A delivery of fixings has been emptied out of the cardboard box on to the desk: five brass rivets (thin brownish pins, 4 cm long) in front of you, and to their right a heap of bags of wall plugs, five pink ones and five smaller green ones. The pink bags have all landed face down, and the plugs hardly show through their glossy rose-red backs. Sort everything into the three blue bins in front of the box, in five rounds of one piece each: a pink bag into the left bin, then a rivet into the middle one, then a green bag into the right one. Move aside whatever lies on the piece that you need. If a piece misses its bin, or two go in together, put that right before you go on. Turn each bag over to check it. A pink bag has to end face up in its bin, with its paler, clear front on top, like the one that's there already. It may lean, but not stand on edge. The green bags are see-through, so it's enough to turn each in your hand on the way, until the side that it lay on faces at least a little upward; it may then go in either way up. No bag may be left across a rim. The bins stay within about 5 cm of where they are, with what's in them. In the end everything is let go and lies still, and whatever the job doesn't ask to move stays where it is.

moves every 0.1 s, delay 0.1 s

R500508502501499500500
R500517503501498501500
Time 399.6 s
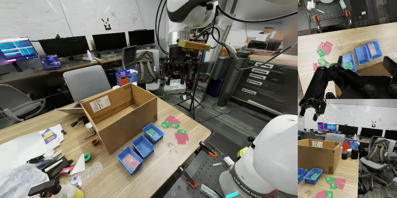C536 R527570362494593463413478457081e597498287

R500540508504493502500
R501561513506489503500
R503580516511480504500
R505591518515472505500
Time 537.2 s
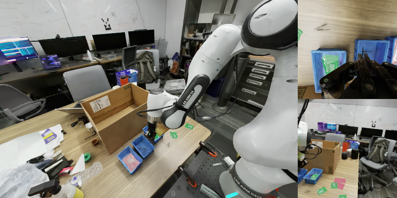C536 R488660350494600494427492433003e576516337

R458528500508503492497
R477545504504503494497
R491555505501502496497
R499552506499502497497
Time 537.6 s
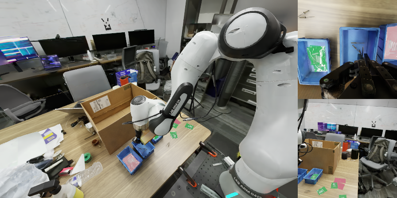C536 R481670349499600500425500434003e563522340

R499543505
R496530503e483521511
R495520502e486514505
R495510501
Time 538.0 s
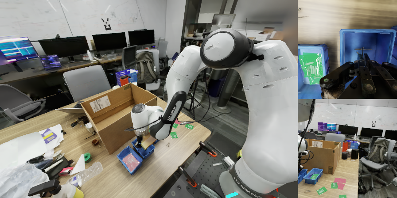C536 R481680350501600499425499434003e559529344

R496503501
R497500501
R499499501
hold
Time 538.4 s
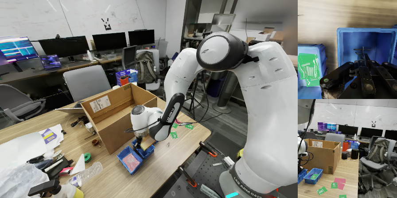C536 R480681350500600499425499434003e557530344

hold
hold
R500491500501500500540
R500482500501500500540
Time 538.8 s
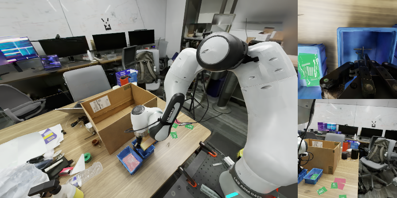C536 R480681350500600499424499434004e558529344

R501461502501499500540
R504442502501499499540
R520441510502494497540
R538448518504489494540
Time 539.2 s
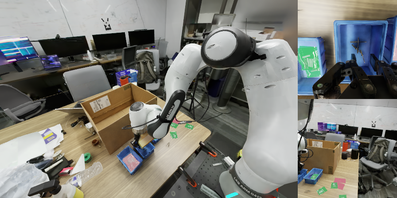C536 R476670352497600500425498434041e561525341

R561469531507477488534
R576486541509467484525
R578496543511456479516
R574500543512450476507e510486485
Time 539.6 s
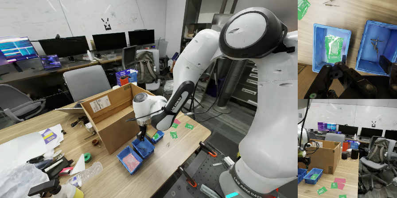C536 R492664364506599511446512417076e568518337

R567500539511447472500e502490487
R560499537510446469500
R555496536508446465500
R553496536507446463500
